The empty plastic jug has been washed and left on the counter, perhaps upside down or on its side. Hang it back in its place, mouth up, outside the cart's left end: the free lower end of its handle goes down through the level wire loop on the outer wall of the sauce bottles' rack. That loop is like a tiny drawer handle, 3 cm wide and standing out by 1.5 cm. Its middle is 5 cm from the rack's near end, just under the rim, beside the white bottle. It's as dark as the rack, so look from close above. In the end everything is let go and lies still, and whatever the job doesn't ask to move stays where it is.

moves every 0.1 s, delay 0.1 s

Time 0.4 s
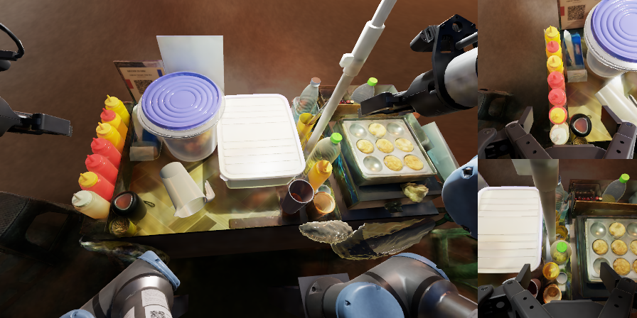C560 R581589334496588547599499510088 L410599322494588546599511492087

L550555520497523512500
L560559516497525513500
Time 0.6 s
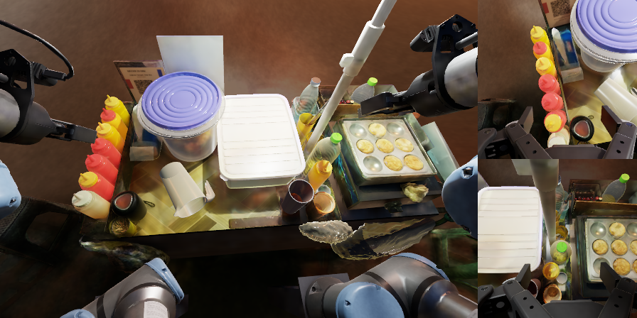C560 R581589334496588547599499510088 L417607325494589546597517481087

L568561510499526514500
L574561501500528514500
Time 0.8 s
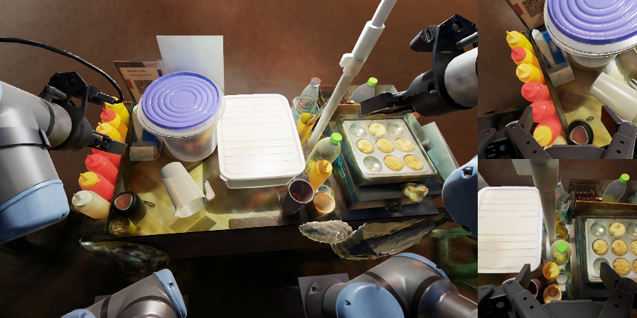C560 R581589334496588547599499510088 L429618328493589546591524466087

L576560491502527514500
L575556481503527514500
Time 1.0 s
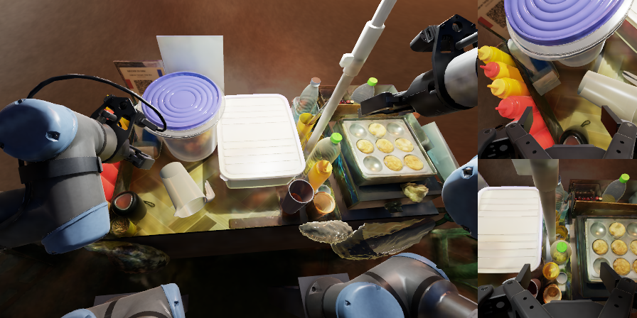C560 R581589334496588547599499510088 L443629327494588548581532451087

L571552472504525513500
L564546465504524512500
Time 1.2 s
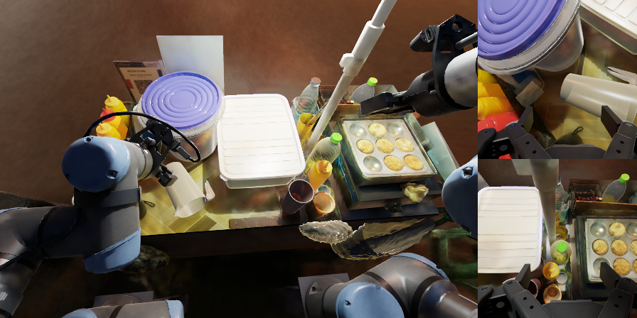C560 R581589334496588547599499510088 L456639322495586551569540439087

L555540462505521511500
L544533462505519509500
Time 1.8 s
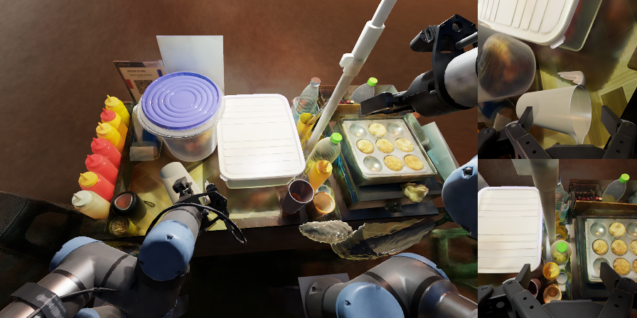C560 R581589334496588547599499510088 L476654304499581558541553426087

L501501498
hold
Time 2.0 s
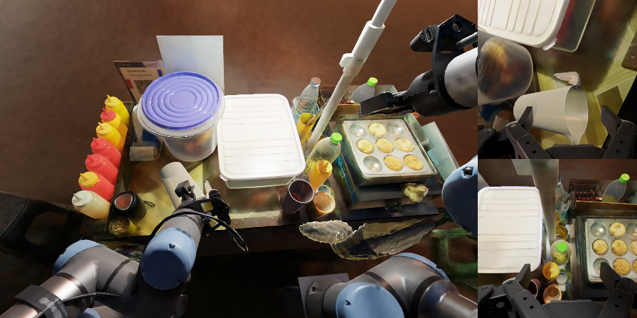C560 R581589334496588547599499510088 L476654304499581558541553426087

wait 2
L500501502501501502500
L499503505502503506500
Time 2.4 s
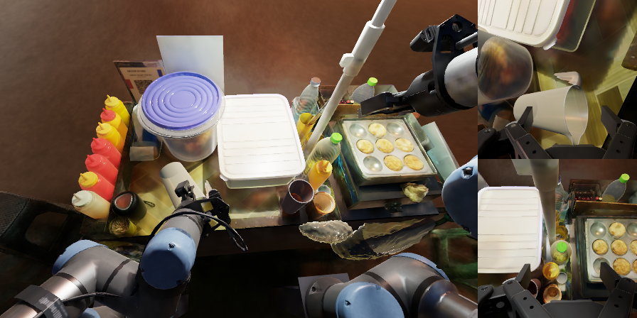C560 R581589334496588547599499510088 L476654304499581559541554426087

L498506510503507513500
L498509513505510519500
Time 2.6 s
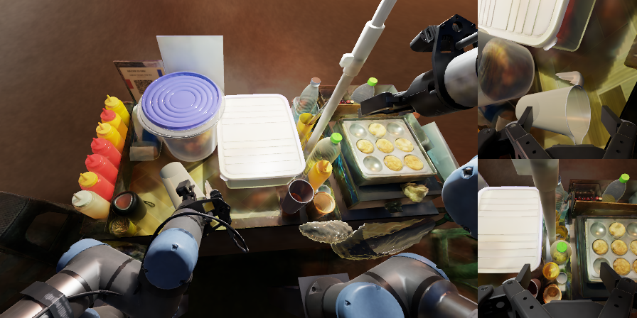C560 R581589334496588547599499510088 L476655306494579561532559426087

L500510516506512525500
L502512515508514529500
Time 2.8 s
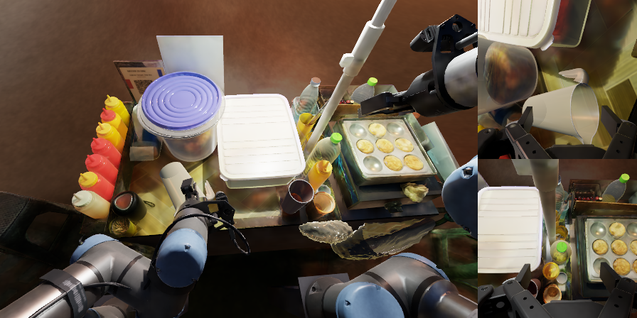C560 R581589334496588547599499510088 L476657308489576564521564426087

L503513513508515532500
L504513509509515533500
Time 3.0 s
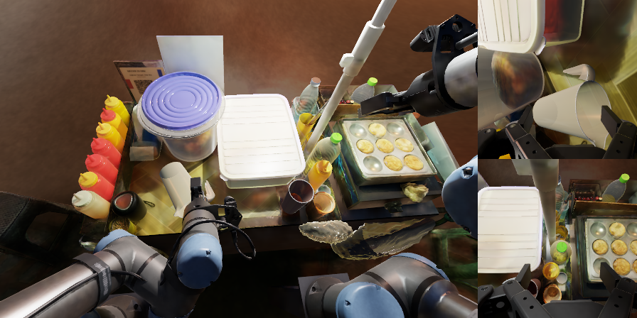C560 R581589334496588547599499510088 L476659311481570569501570429087

L505512503508513534500
L506510497508512533500
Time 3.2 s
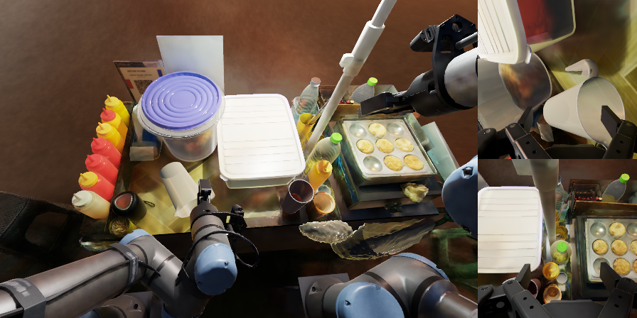C560 R581589334496588547599499510088 L477661312473561575479572434087

L505509492508510531500
L503507488507509527500
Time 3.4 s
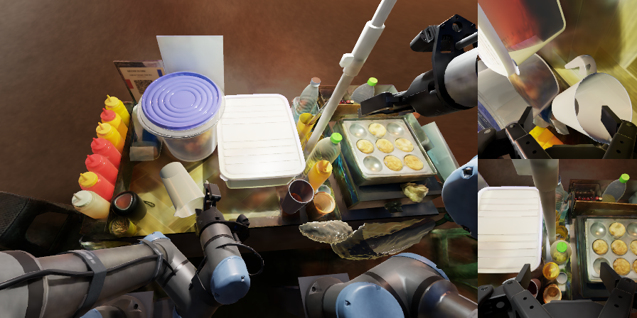C560 R581589334496588547599499510088 L478663311467551580461569439087

L502506487506507523500
L501503488505505518500
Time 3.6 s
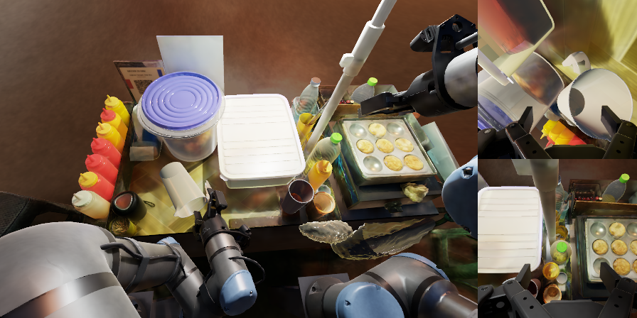C560 R581589334496588547599499510088 L478664308464542583448564444087

L501502492503503511500
L500501496502501505500
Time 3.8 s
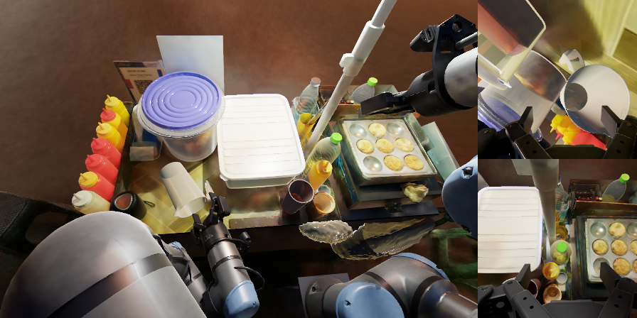C560 R581589334496588547599499510088 L478664306462537585441561447087

hold
hold
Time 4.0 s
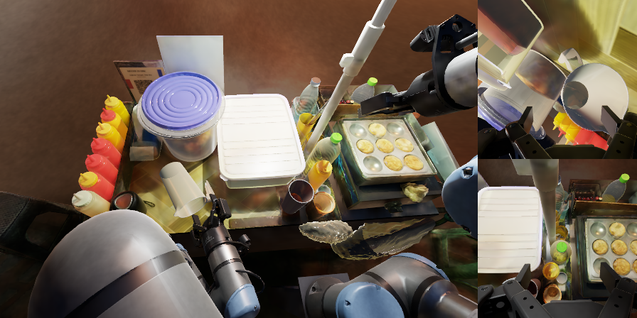C560 R581589334496588547599499510088 L478665306462536585440561448087

hold
hold
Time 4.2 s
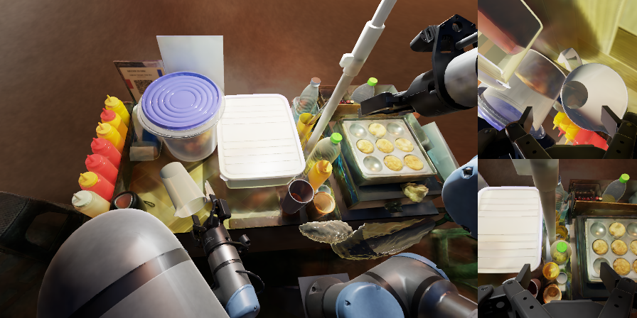C560 R581589334496588547599499510088 L478665306462536585440561448087

L499500504500500500460
L497501508500500499460
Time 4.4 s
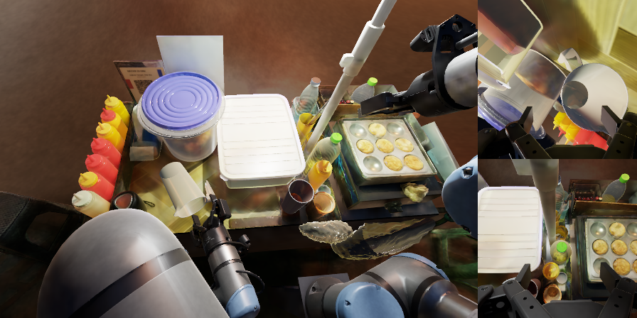C560 R581589334496588547599499510088 L478665307462536585440561448079

L495502512501499498460
L494504514501499498474
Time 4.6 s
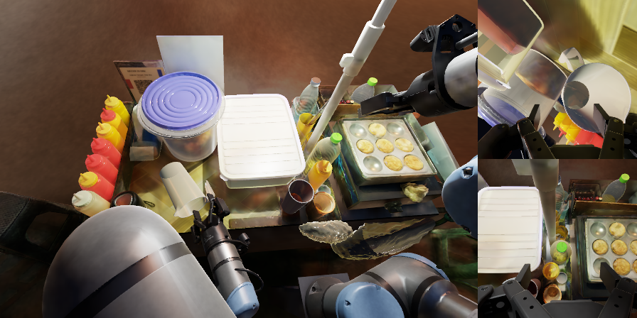C560 R581589334496588547599499510088 L477665308462536585441562448055

L494504513501499499489
L493504513
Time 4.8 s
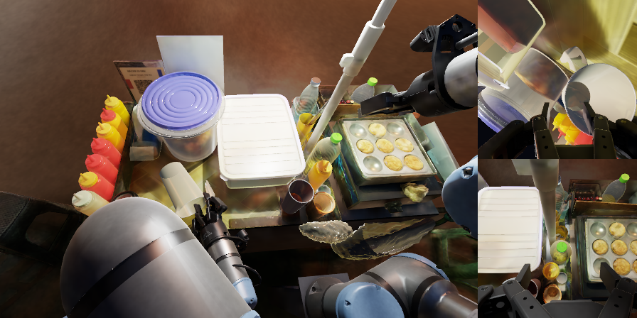C560 R581589334496588547599499510088 L476665311462536585442562448045

L494504512
L494505513
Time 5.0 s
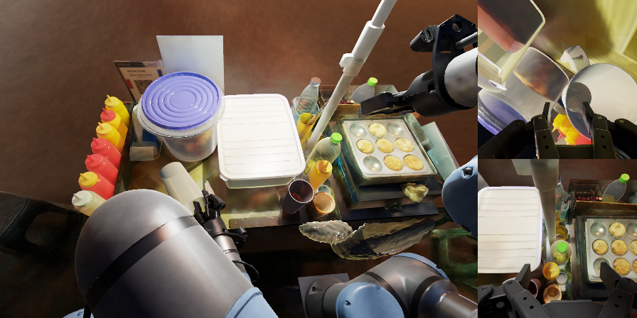C560 R581589334496588547599499510088 L475666313462536585442563448044

L494506512
L494505511
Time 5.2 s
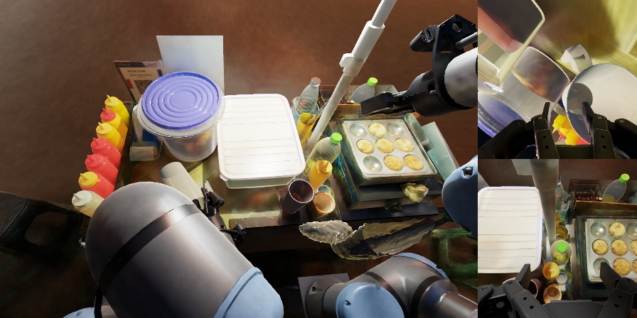C560 R581589334496588547599499510088 L474667316462536585442563448044

L495504509
L497503507
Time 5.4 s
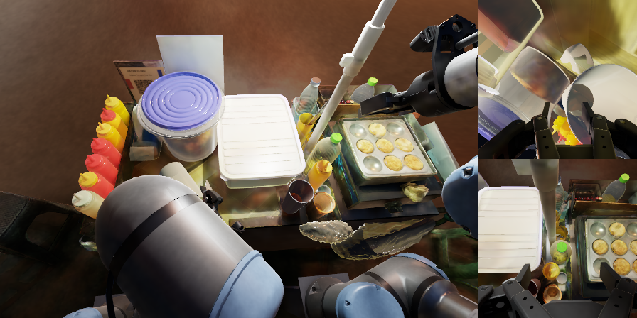C560 R581589334496588547599499510088 L473668317462536585442563448044

L498503505
L499502503500499499460
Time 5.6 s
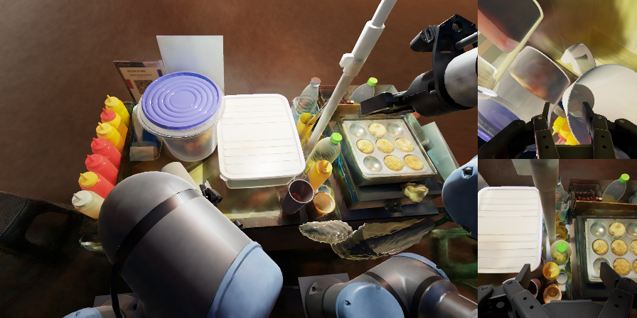C560 R581589334496588547599499510088 L473668318462536585442562448044

L499501501500499499460
L499500500500500500460
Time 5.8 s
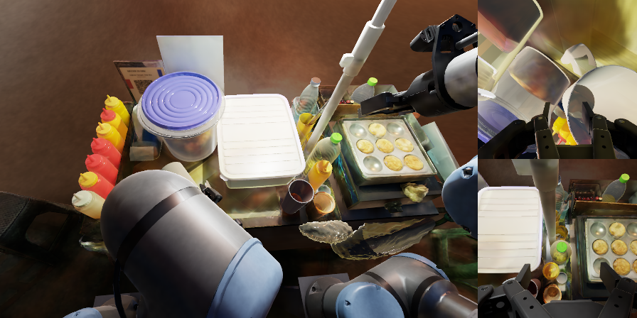C560 R581589334496588547599499510088 L473669318462536585443563447028

L499499500500500500472
L499500500500500500487
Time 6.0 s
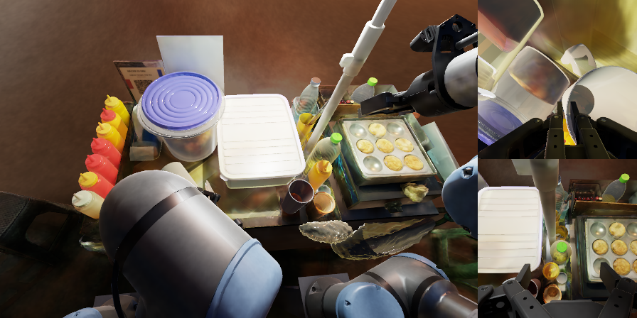C560 R581589334496588547599499510088 L473668318462536585442563448007

L499501500500500500492
L499501500500500501492
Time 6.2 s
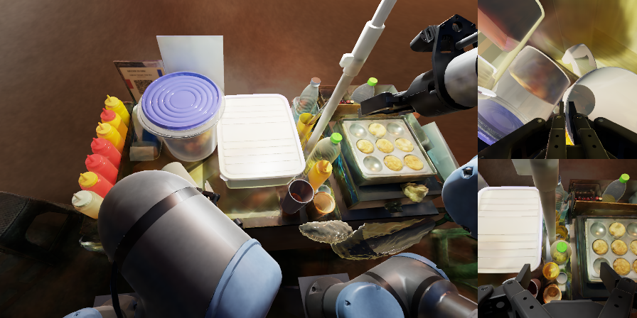C560 R581589334496588547599499510088 L473668318462536585443563448007

L499501500500500501492
hold
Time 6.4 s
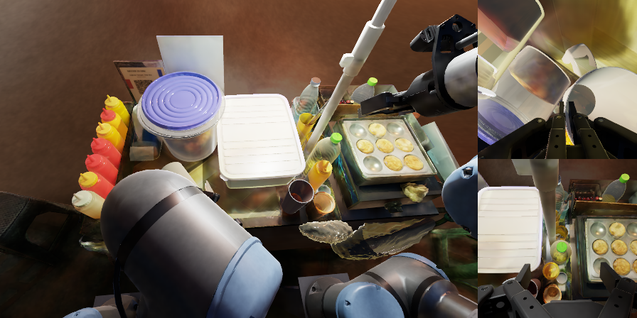C560 R581589334496588547599499510088 L473668318462535585442563448008

hold
hold
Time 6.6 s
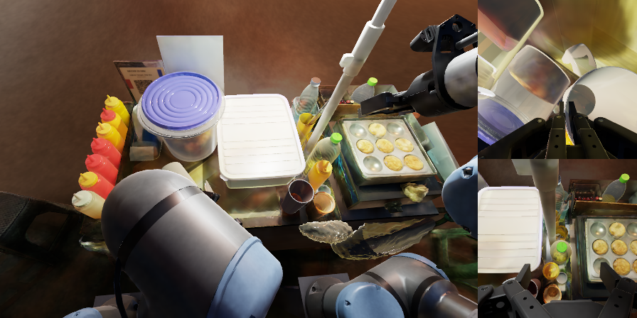C560 R581589334496588547599499510088 L472668318461535585442563448008

hold
L501497498
L502493496
L504483493
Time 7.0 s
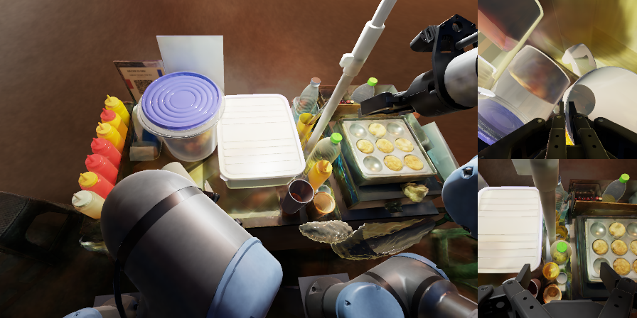C560 R581589334496588547599499510088 L473667318461536585442563448007

L505476491
L504469490498500498493
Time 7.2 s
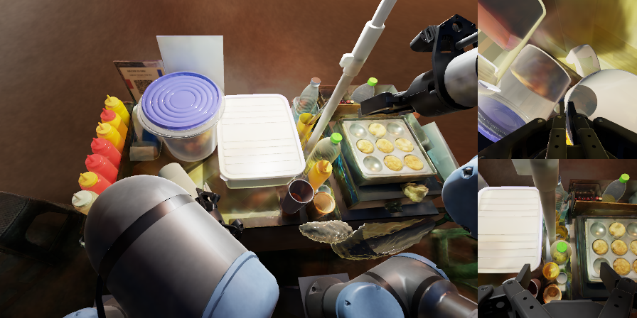C560 R581589334496588547599499510088 L474664316461536585442562448006

L502468491495500496493
L498467494489501492493
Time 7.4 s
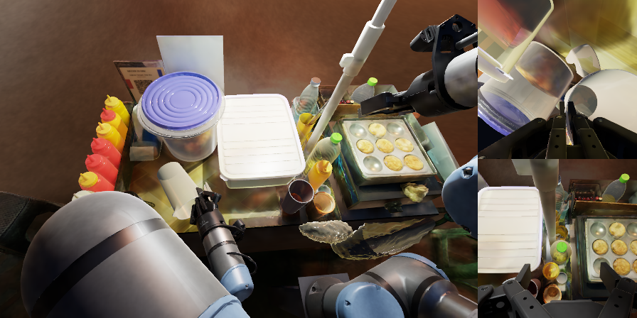C560 R581589334496588547599499510088 L474657314463541583444562445006

L494467498485501490493
L490466500482501488493
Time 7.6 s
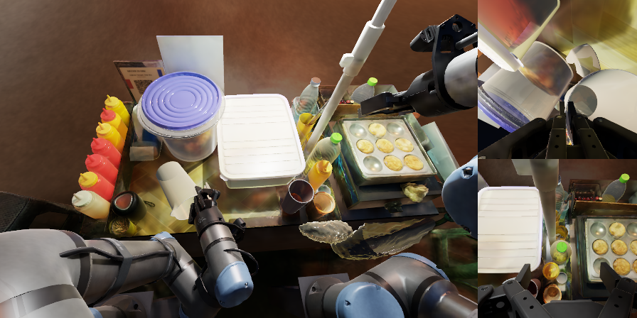C560 R581589334496588547599499510088 L473652314465548580446560441006

L490466500482500488493
L490465501481500488493
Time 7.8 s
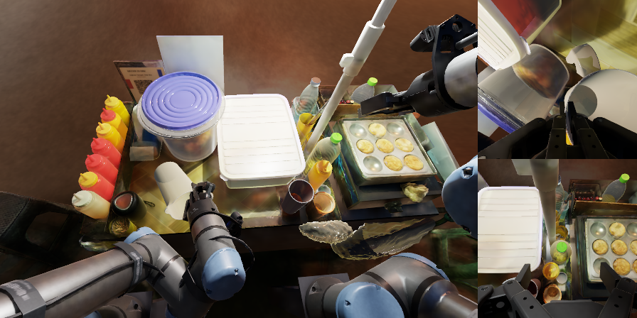C560 R581589334496588547599499510088 L471645314470563572451555432006

L490466501481501488493
L488465501481501488493
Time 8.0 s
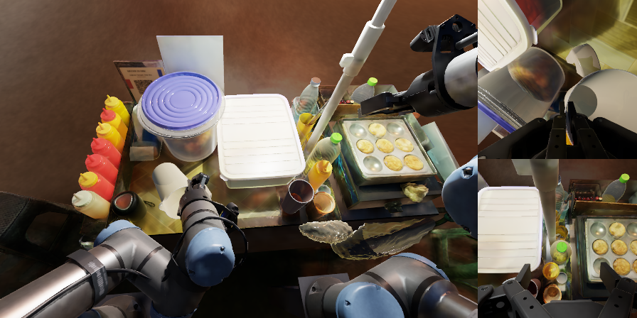C560 R581589334496588547599499510088 L470641314474571565454551427006

L486466500481501487493
L480464499481500488493
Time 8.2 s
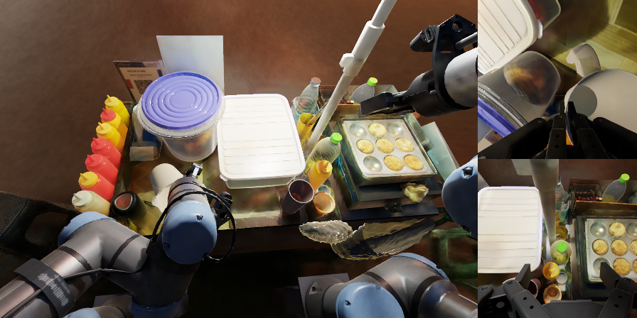C560 R581589334496588547599499510088 L467635314480580556458545421006

L475463498481501488493
L470462497481501488493
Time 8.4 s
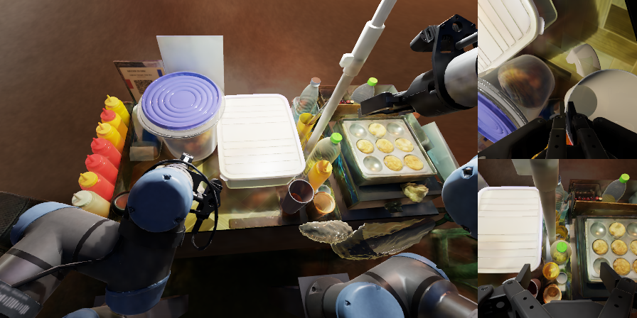C560 R581589334496588547599499510088 L463629313487588546461537416006

L468462497481501488493
L467462497481501488493
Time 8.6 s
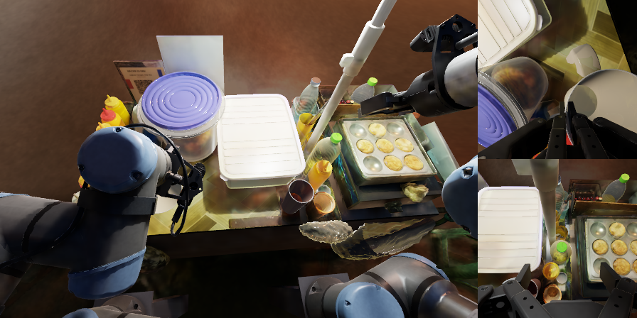C560 R581589334496588547599499510088 L457622312494594534463530412006

L467462497482501488493
L467463497481501488493
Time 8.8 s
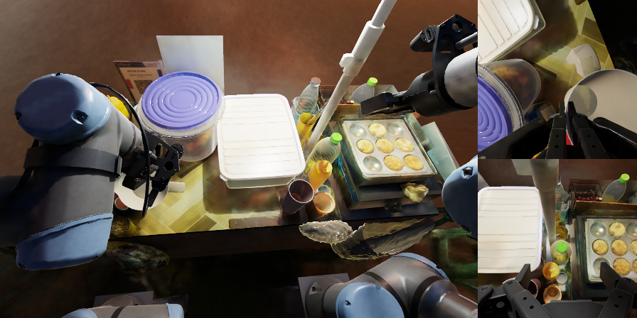C560 R581589334496588547599499510088 L451615312502597523464522409006

L467462497481501488493
L467462497481501488493
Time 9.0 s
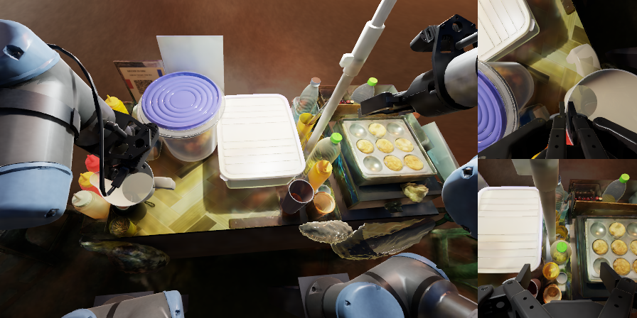C560 R581589334496588547599499510088 L446608311509599510465513407006

L467462497481501488493
L468464497482501489493
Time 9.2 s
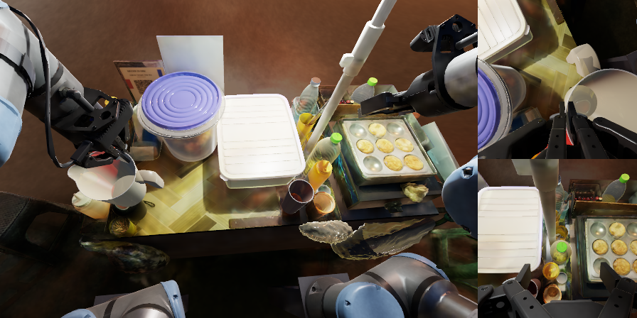C560 R581589334496588547599499510088 L440602310517599498465504406006

L469465498482501489493
L477474498487500491493
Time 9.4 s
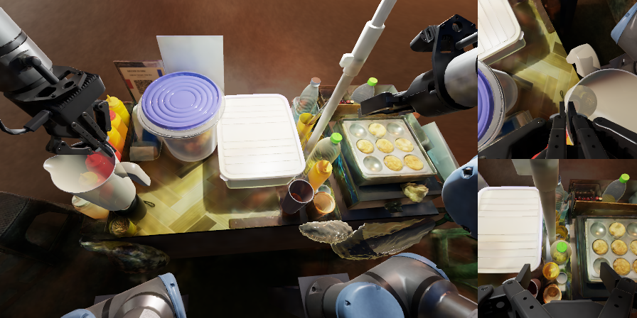C560 R581589334496588547599499510088 L433594309525596484465494407006

L483481500490500494493
L493492500496500497493
